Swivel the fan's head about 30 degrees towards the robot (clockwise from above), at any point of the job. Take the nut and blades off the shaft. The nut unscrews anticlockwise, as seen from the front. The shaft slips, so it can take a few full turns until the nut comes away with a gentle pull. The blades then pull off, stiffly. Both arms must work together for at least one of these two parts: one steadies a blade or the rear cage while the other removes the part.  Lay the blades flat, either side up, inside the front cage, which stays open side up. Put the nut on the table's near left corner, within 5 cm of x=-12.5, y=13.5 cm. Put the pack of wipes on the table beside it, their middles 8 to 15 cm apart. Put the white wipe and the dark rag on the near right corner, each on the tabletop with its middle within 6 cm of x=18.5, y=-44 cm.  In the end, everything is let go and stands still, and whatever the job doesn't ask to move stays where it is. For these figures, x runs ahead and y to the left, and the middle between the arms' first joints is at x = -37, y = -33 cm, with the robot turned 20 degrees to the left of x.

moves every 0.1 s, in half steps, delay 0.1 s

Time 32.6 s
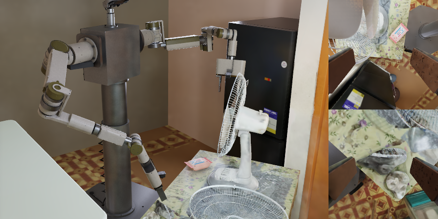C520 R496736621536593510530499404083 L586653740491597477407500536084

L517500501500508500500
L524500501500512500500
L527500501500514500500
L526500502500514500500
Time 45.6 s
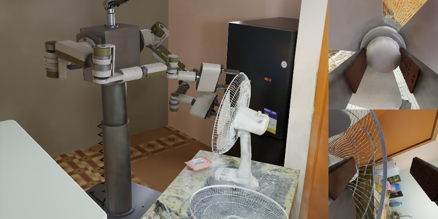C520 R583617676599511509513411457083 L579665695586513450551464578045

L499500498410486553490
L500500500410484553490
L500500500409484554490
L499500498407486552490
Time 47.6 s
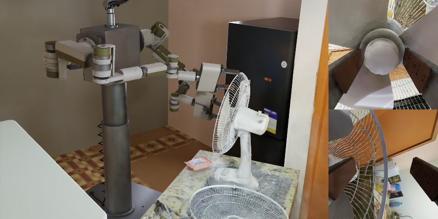C520 R583617676599510509513411457083 L579666695586514450503595531060

L500500500590514447500
L500500500590516447500
L500500500591516449500
L500500500590514447500
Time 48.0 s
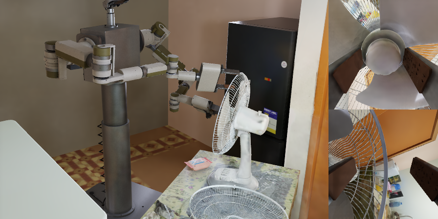C520 R583617676599510509513411457083 L579666694585513450544533584060

L500498500590514447500
L500500500588514448500
L500500500588514448500
L500500500591514449500
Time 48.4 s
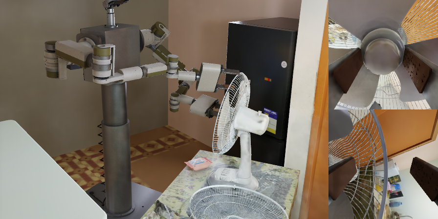C520 R583617676599510509513411457083 L579665694586513450551462577060

L500500500589514450500
L500498500588516448460
L500500500590516447460
L500500500507500496460
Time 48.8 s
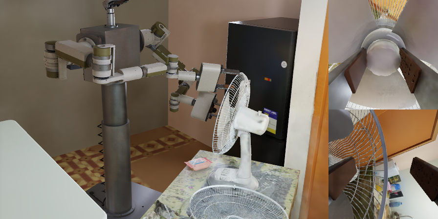C520 R583617676599510509513411457083 L579666694586513450531409528046

L500500500425488543460
L500500500412486552460
L500500500410486553490
L500498500407486552490
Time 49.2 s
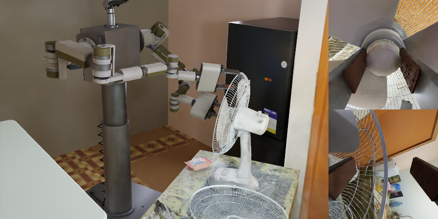C520 R583617676599510509513411457083 L579666694586514450551464578046

L500500500410484553490
L500500500412484552490
L500498500409486551490
L500500500409486551490
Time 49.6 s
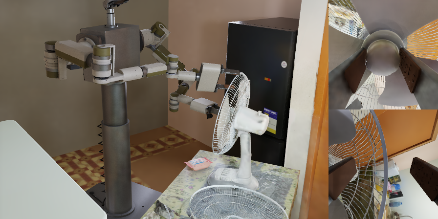C520 R583617676599510509513411457083 L579666694586514450543535583046

L501500502410486553490
L500500500410486553490
L500500500410484553490
L500498500410484553490
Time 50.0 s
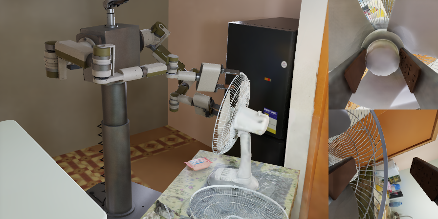C520 R583617676599510509513411457083 L579666694586514450507592537046

L500500500409486551490
L500500500411486550490
L500500500412486552490
L500500500410486553490
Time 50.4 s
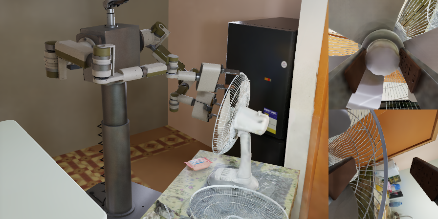C520 R583617676599510509513411457083 L579666694586513450467589467046

L500500500410484553490
L500500500410484553490
L500500500409486551490
L500500500409486551490
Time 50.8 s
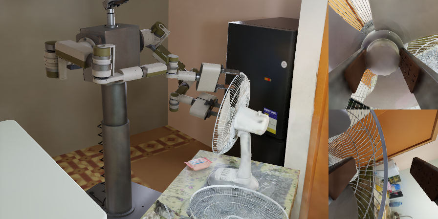C520 R583617676599510509513411457083 L579666694586514450448526418046

L500502500410486553490
L500500500410486553490
L500500500410484553490
L500500500410484553490
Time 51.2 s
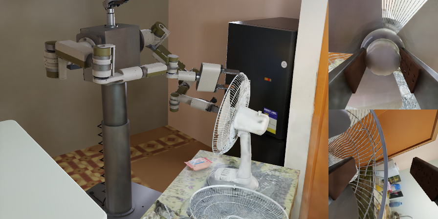C520 R583617676599510509513411457083 L579666694586514450468438428046

L500500500411486550490
R500500500501500502460 L500500500451492528490
R500500500501500502460 L500500500493500504490
R500500500500500500460
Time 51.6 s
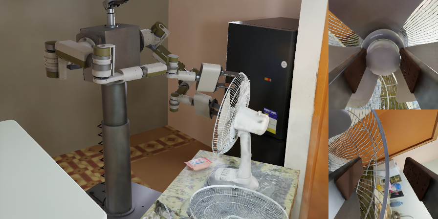C520 R583617676599511509514411457039 L579666694586513450484415450046

R500500500500500500460
R500500500500500500469
R500500500500500500486
R500500500500500500488
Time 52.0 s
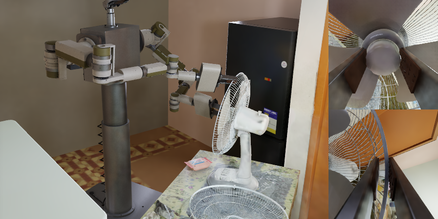C520 R583617676599511509514411457012 L579666694586513450484415450046

R500500500500500500488
R500500500500500500488
R500502500
R500504500
R500504500
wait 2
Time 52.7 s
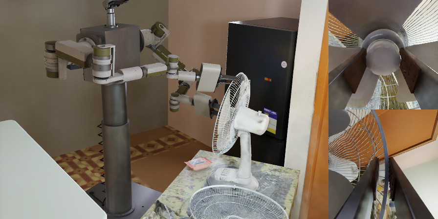C520 R583617676599511509514411457012 L579666694586513450484415450046

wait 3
L493500504
L486498507
L484498508
L484498508
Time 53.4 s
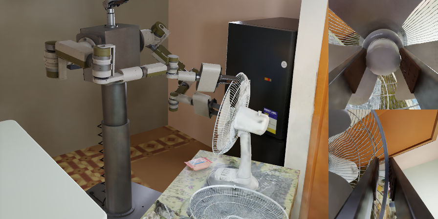C520 R583617676599511509514411457012 L577665696586513450484415450046

L485498510
L487498509
L487494506
L487490506
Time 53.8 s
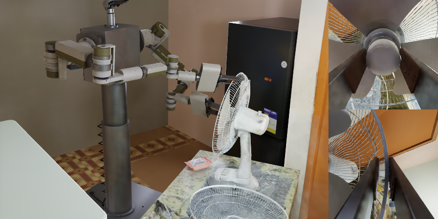C520 R583617676599511509514411457012 L574664697585513450484415450046

L487490506
L488490508
L488490508
L488488508
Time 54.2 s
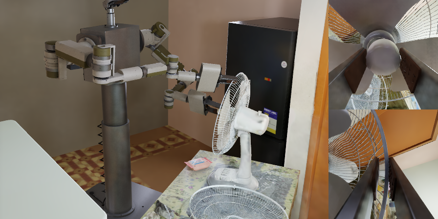C520 R583617676599511509514411457012 L571662698585513450484415450046

L487488506
L489490505
L495496503
hold
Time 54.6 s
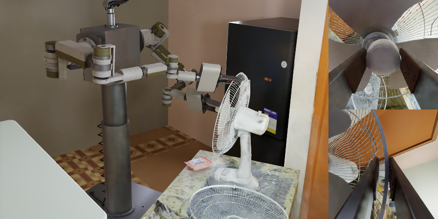C520 R583617676599511509514411457012 L569660700585513450484415450046

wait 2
L487546538504490517490
L445644626514470550490
L398702693526458572490
L399652659525470555490
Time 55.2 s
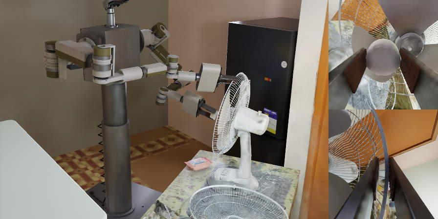C520 R583617676599511509514411457012 L556689728583550473526424440046

L450564569513488523490
L488510511
hold
hold
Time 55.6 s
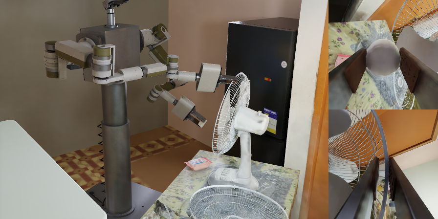C520 R583617676599511509514411457012 L552694733580555477532428439046

hold
L503506501501500502490
L504518502503502505490
L508534504508502509490
L513550508512502514490
L515562512513502516490
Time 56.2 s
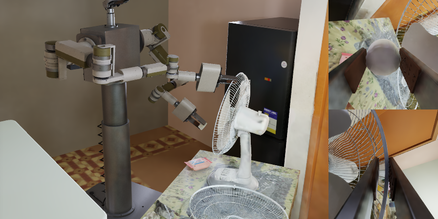C520 R583617676599511509514411457012 L553703734574564480537435434046

L516572521516500521490
L516578528517498525490
L518580534515496526490
L516580538514494529490
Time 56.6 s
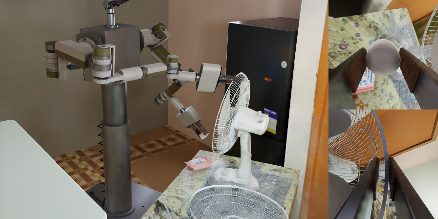C520 R583617676599511509514411457012 L555719739562577488548450428046

L514578543514490532490
L511572545511486534490
L510564544508484533490
L509552542504482531490
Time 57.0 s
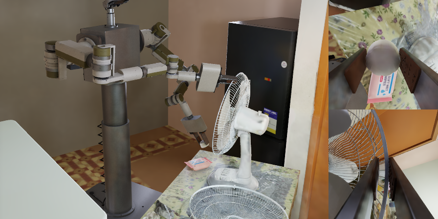C520 R583617676599511509514411457012 L557735748541591499565470430046

L506544537502480532490
L502534532499478532490
L504522524496478527490
L502516518497478524490
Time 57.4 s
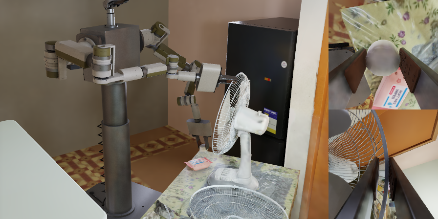C520 R583617676599511509514411457012 L557743755518598503580487442046

L505510511496478522490
L503504505493482519490
L504500502496484515490
L506500501497488509490
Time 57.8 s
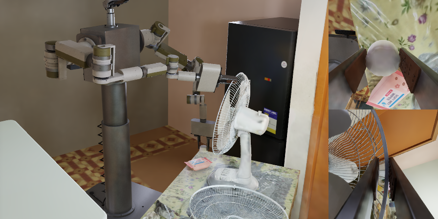C520 R583617676599511509514411457012 L557745756503600501589498454046

L504500499496494505490
hold
hold
hold
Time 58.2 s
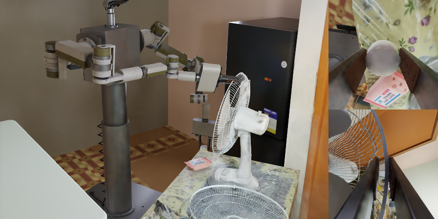C520 R583617676599511509514411457012 L558745756500600499590499456046

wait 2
L500510500
L500524500
L500528500
L498528501
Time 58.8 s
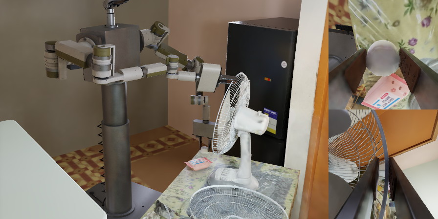C520 R583617676599511509514411457012 L559749756501600499590499457046

L500528500
L500528500
L497518499
L497510499
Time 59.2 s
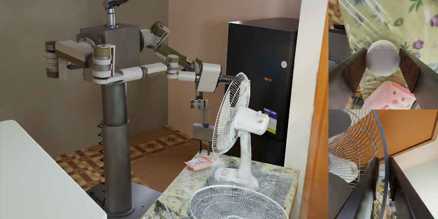C520 R583617676599511509514411457012 L559754756500600499590499457046

L500510500
L500506500501500502520
L498502501501500502520
L500500500500500500513
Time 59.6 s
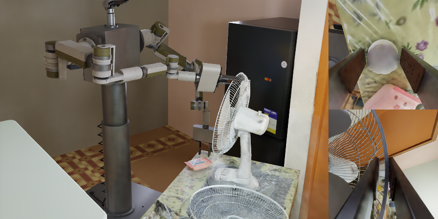C520 R583617676599511509514411457012 L558755756500600500590500457065

hold
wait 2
L500460500
L500420500
L510420462506510491519
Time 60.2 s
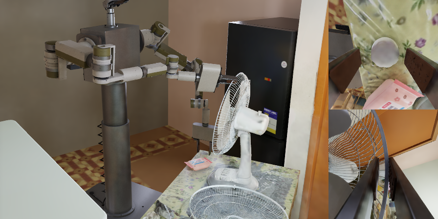C520 R583617676599511509514411457012 L558747756500600500590500456065

L515434425512522482519
L507462445505514489505
L498488479
hold
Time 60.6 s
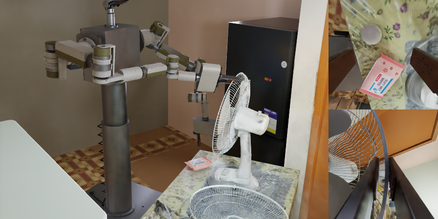C520 R583617676599511509514411457012 L560738746507600504586496448084

hold
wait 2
L500500500502504499500
L498500501504512495500
L497500499504524492500
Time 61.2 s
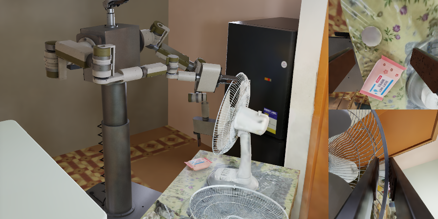C520 R583617676599511509514410457012 L560738747510599506582495443084

L496496498507536488500
L495492496509546484500
L493488493511554483500
L495480489513558479500
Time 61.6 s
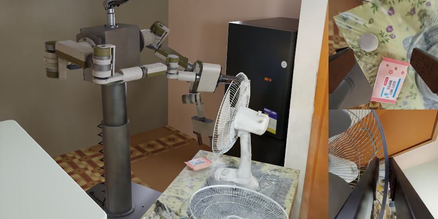C520 R583617676599511509514410458012 L560736746523597507559492420084

L492474481515560476500
L492464477515562473500
L488454472514562471500
L485446467516560470500
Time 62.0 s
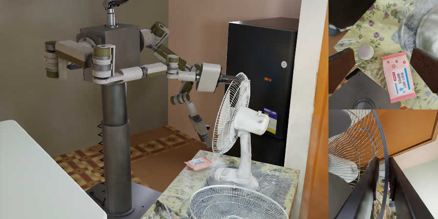C520 R583617676599511509514410458012 L559727741548588501509496400084

L484438465516554470500
L479434468516550470500
L480428470515546468500
L478426474514538471500
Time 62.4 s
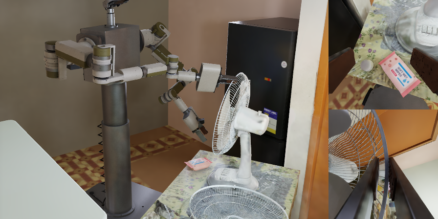C520 R583617676599511509513410458012 L556713735564576491476509403084

L477428480514532474500
L480432484511526476500
L482442491508520480500
L484450494508516483500
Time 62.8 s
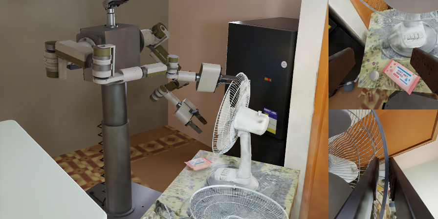C520 R583617676599511509513410458012 L552698732575564484460524411084

L488464496507510488500
L492480498503504493500
L497492499
hold
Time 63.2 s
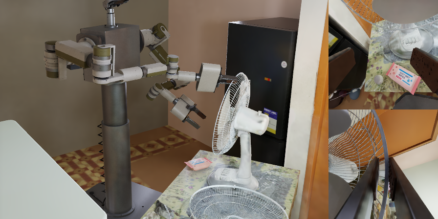C520 R583617676599511509513410458012 L550694732578560482458529414084

hold
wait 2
L512488482500506493500
L541456439502522477500
L570418396503536457500
